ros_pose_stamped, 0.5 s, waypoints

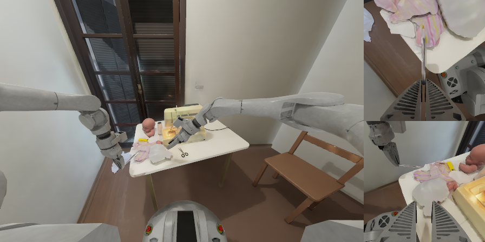R 398 100 142, 12 66 -74, 98 -19 0, 38. L 294 383 66, 5 -4 -100, -34 -94 2, 7. Base. Camera -125 24 592, 89 -1 -46, -1 -100 0
right_pose: {position: {x: 0.3978, y: 0.1004, z: 0.1418}, orientation: {x: -0.719, y: -0.596, z: -0.275, w: 0.228}}
right_gripper: {position: 0.0382}
left_pose: {position: {x: 0.2941, y: 0.3828, z: 0.0663}, orientation: {x: 0.984, y: -0.173, z: 0.026, w: 0.014}}
left_gripper: {position: 0.0075}
base: {forward: 0.0000, left: 0.0000, turn_left: 0.000}

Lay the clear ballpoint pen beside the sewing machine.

right_pose: {position: {x: 0.3975, y: 0.1007, z: 0.1414}, orientation: {x: -0.720, y: -0.594, z: -0.275, w: 0.232}}
right_gripper: {position: 0.0401}
left_pose: {position: {x: 0.3095, y: 0.3615, z: 0.0961}, orientation: {x: 0.983, y: -0.180, z: 0.034, w: 0.008}}
left_gripper: {position: 0.0036}
base: {forward: -0.0002, left: -0.0002, turn_left: 0.001}
